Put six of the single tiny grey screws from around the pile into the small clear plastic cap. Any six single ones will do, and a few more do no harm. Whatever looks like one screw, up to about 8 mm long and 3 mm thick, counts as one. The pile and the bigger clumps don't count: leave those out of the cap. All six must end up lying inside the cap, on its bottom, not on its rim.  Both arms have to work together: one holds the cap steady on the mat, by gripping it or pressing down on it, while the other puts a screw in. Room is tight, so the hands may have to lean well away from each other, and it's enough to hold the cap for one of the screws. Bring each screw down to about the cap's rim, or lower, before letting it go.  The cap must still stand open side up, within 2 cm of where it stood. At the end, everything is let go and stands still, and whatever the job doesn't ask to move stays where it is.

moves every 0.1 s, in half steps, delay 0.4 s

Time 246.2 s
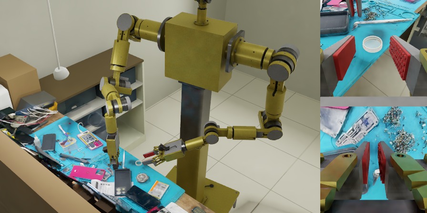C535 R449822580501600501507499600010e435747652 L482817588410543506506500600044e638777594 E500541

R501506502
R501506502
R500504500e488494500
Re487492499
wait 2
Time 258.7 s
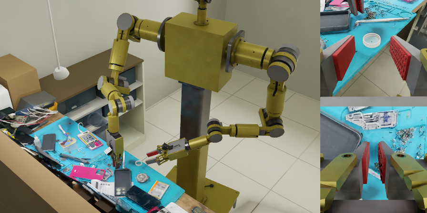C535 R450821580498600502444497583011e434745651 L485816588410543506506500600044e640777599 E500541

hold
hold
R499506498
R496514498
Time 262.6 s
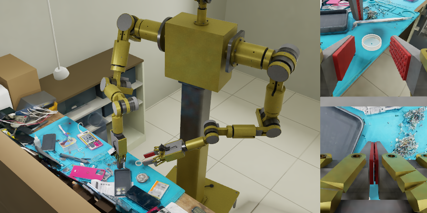C535 R454822582498600502448497586001e437748652 L482818588410543506507500600044e636777599 E500541

R506500501500500500505 L476508499
R500500500500500500505 L486504500
R500500500500500500505 L496500500
R499500498500500500505
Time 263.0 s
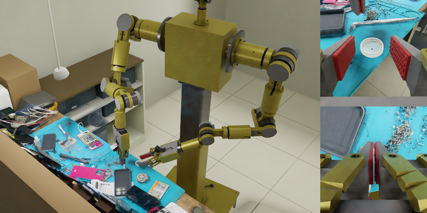C535 R457818583498600501449498586001e437748652 L477820588410543506507500600044e632777599 E500541

R500500500500500500505
R486502492500500500510
R471502483499500498510
R475512490500500500508
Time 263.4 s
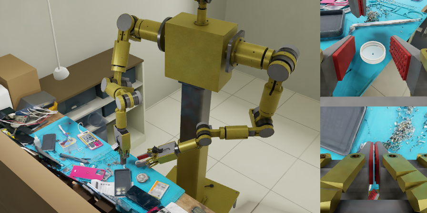C535 R458818583498600501449498586001e437748652 L474821588410543506506500600044e629777598 E500541

R485524495
R494516499
hold
hold
hold
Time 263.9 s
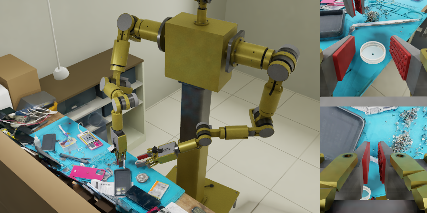C535 R454820581498600501449499586010e436747651 L474821588410543506506500600044e629777598 E500541

R502504499
R504508500
R503508498
R502508499
R504504502
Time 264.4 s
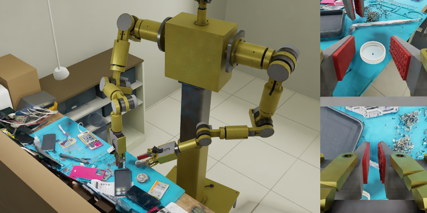C535 R453821581498600501449498586010e436747651 L474821588410543506507500600044e629777598 E500541

R507502503
R504502502
hold
R500504500
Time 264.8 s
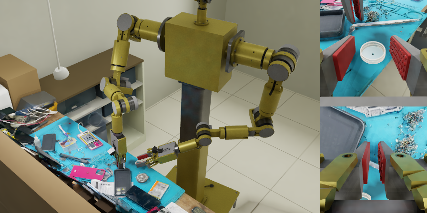C535 R454822581498600501449498586010e436747651 L474821588410543506507500600044e629777598 E500541

R500504500
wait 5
R500502500
hold
hold
hold
hold
R500502500500500500496
hold
hold
R500500500500500500505
R500500500500500500505
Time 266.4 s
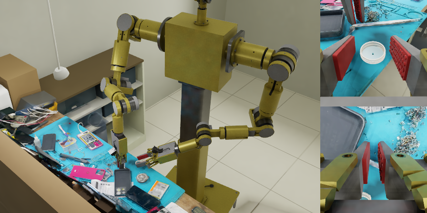C535 R454823581498600501448498586009e437748652 L474821588410543506507500600044e629777598 E500541

R500502500500500500505
R501482502500500500505
R501462502500500500505
R517472504499500498505
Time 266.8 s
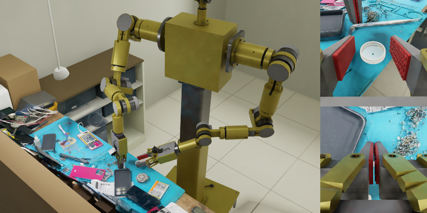C535 R454823581498600501448498586001e437748652 L474821588410543506507500600044e629777598 E500541

R530486510500500500505
R519494507500500500505
R506498501499500498505
R500500500500500500505
R500502500500500500505
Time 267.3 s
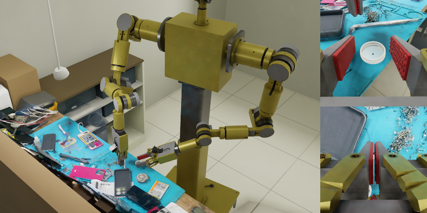C535 R457818582498600501449498586001e437747651 L474821588410543506506500600044e629777598 E500541

R500500500500500500505
R509496504500500500505 L500500500500500500485
R520494506500500500505 L500500500500500500485
R538490512500500500505 L500500500500500500490
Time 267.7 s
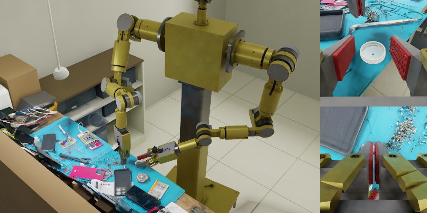C535 R458817582498600501448499585001e438748651 L474821588410543506506500600044e629777598 E500541

R549488514500500500505
R548492512499534498505
R541496512499568498505
R537498510498564497505
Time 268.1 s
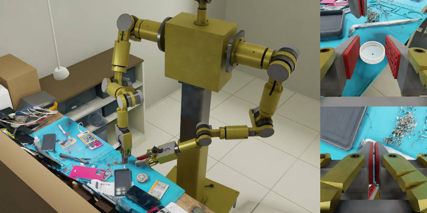C535 R462816584498600501449498586001e440749652 L474820588410543506506500600032e629777598 E500541

R533500508498556497505
R525502506499540498505
R518502505499524498505
R509500504500512500505e493500500
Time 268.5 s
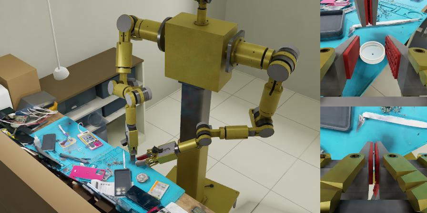C535 R471815587499600500484499599001e448753652 L474820588410543506506500600032e629777598 E500541

R503500501500502500505e486496497
R496500500500500500505
R500502500500500500505
R500502500500500500505
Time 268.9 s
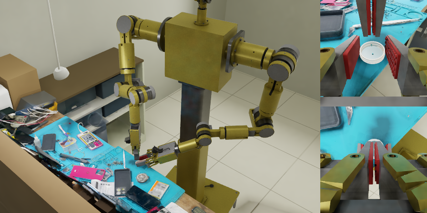C535 R475815588501600501507499600001e453755654 L474820588410543506506500600032e629777598 E500541

R500500500500500500505
R490500514500508500510
R481502526500516500510
R470504542500526500507
R460504556502534499500
R468518543502526499500e473520536
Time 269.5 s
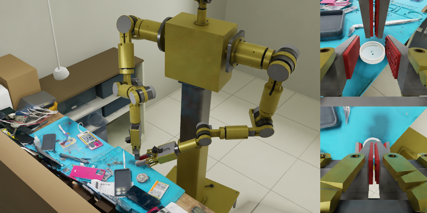C535 R475815588500600500508500600003e451756654 L474820588410543506506500600032e629777598 E500541

R481528526500516500500e473512529
R488530515501506502500
R498528504
R499516503
